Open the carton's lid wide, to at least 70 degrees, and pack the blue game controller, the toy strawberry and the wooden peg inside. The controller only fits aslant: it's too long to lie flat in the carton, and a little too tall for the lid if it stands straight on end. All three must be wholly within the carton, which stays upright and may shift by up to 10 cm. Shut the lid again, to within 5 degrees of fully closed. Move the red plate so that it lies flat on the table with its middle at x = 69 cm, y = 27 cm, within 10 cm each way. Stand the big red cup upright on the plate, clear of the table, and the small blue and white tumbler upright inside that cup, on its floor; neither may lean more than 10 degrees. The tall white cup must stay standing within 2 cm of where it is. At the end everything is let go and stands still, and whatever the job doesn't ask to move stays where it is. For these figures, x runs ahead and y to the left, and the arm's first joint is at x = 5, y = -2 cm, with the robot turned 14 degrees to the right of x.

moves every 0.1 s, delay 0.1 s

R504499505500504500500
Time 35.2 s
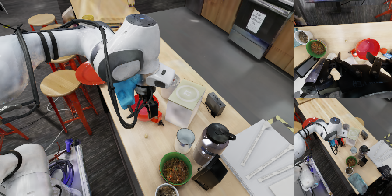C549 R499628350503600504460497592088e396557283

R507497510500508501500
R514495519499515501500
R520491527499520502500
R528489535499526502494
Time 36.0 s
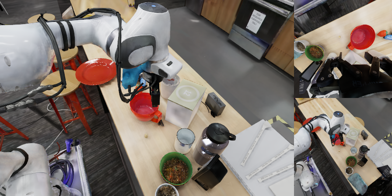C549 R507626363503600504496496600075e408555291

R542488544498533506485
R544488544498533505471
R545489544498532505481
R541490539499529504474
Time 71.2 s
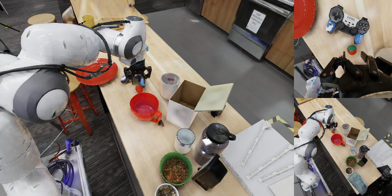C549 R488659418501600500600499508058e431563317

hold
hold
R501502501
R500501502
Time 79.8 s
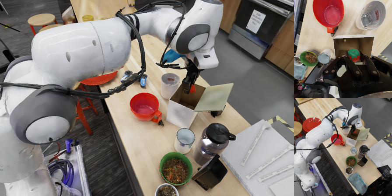C549 R544629377502600500556499583039e443565311

R505503505500497502490
R504503503
R503502500
R502500499
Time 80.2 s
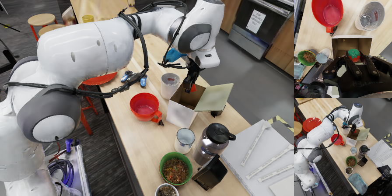C549 R545629379501600500554499584039e444566312

R500499498
R499498499
R498499499
R498499499
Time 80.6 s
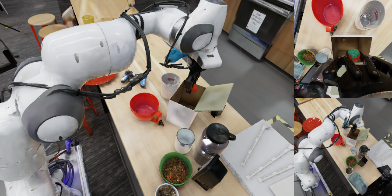C549 R546629379500600501553500585039e445567313

R498500499
R498500499
R498500499
R498500499
R498500499
R498500499
R498500499
R498500499
R498500499
R498500499
R498500499
R497509501503501500490
R497519504506501500490
R498530507509501500490
R499538508511501500490
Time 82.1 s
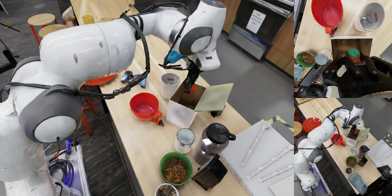C549 R544632380499600503554498584039e445566312

R499543507513500500490
R498544507514500499490
R498542505511500499490
R498540503507500498490
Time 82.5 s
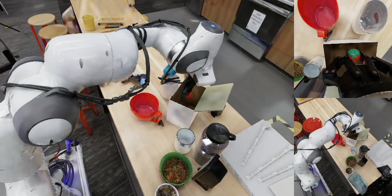C549 R544645383497599515555489583039e444565311

R499538502504500498490
R500538502503500498490
R502533502
R504530501
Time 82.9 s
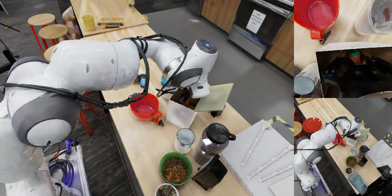C549 R542657383497598519555486582039e444565310

R507525502
R508523503
R509521503
R509520504
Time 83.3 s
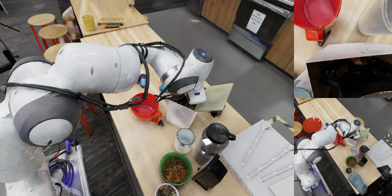C549 R541663382497598520556485582039e444565311

R509515504
R509510504
R510506504
R510504504
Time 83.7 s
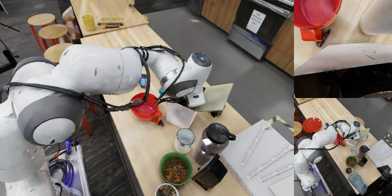C549 R541667382497598520556485582039e445566311

R508503503
R506503503
R504501502500499499514
R503500502500499500512
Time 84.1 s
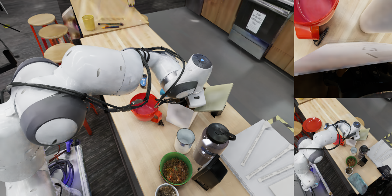C549 R543668383499598521555484582039e446566312

R502499502500500500512
R502498501500500500506
hold
hold
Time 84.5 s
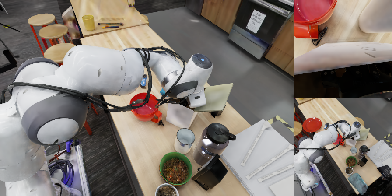C549 R544668383499598521554483582051e446567312

hold
hold
hold
hold
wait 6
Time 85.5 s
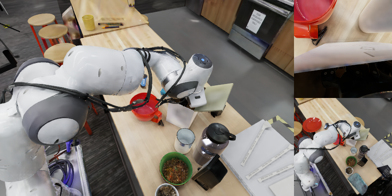C549 R544668383499598521554483582051e446567312

hold
hold
R500489500
R500479500
R500462500
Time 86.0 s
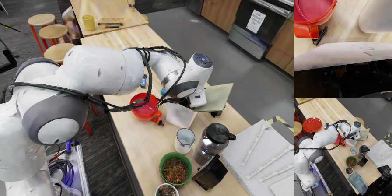C549 R544666384498598521554484582051e446566312

R499448498
R498437495497501499500
R498431492495501499500
R499428488489502498500
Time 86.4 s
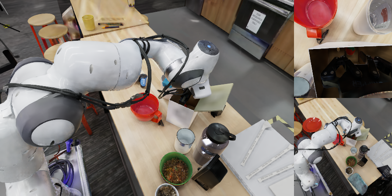C549 R544650384497598520553484583051e445565310

R500428485485502497500
R497437491484502497500
R493447499484502496500
R485463513486501492500
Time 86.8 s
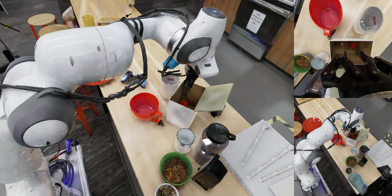C549 R543632380498600509552493585051e443564310

R479475523488500488500
R467488536489499485500
R455495543490498483500
R446498548491497481500
